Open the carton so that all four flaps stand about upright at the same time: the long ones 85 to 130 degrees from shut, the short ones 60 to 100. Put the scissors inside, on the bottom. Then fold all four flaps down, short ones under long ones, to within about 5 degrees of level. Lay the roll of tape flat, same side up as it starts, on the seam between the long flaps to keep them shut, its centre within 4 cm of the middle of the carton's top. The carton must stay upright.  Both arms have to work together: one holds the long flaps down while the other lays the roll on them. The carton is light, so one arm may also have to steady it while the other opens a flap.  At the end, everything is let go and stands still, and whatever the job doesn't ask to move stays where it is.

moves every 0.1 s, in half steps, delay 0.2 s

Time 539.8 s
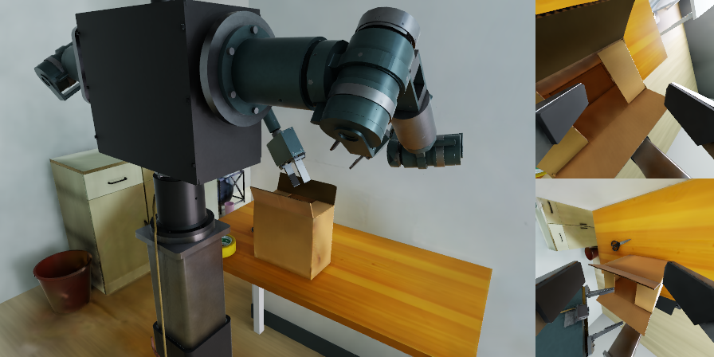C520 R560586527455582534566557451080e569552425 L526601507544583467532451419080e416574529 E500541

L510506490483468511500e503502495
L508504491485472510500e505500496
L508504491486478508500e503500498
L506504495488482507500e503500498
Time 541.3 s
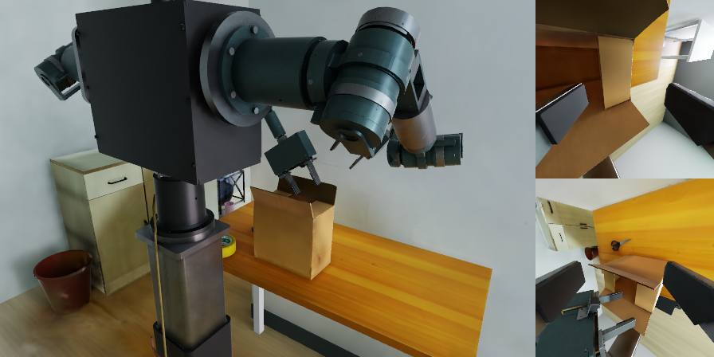C520 R560586527455582534566557451080e569552425 L530603504546582466565443451080e417574527 E500541

L505516493
L505516493e501496504
L509522493e502496503
L509526493
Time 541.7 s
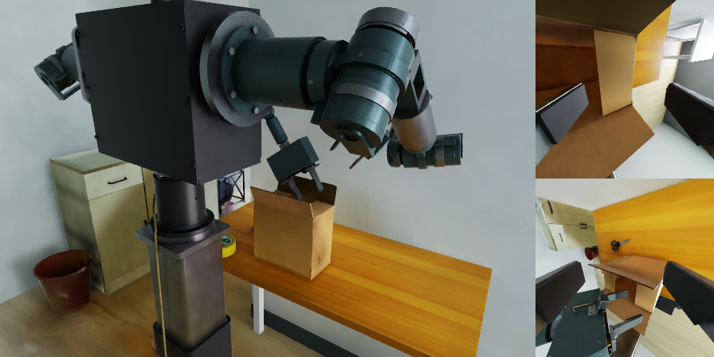C520 R560586527455582534566557451080e569552425 L533608501546582465565443451080e418575526 E500541

L511524491498502501500
L505514493
L506514495
L509522493
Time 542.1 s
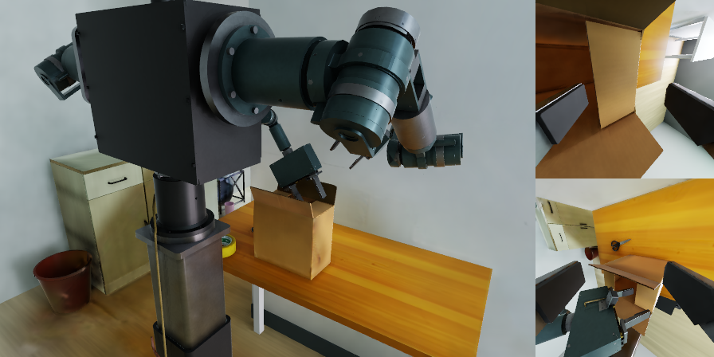C520 R560586527455582534566557451080e569552425 L534613500545582465566443451080e419575525 E500541

L511524491
L511524491
L510524490
L508520491
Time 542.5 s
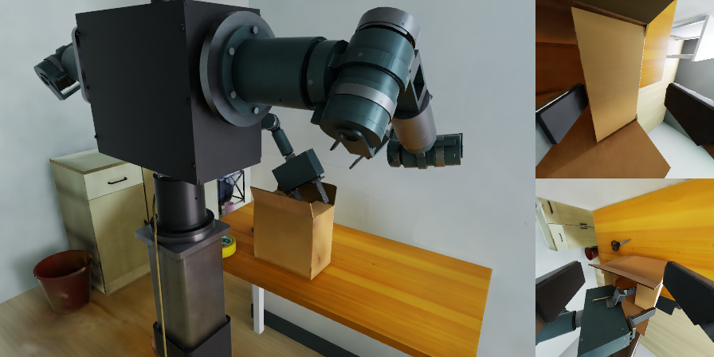C520 R560586527455582534566557451080e569552425 L537617499545582465565443451080e420575524 E500541

L508492491
L509466493
L511450494
L509444495
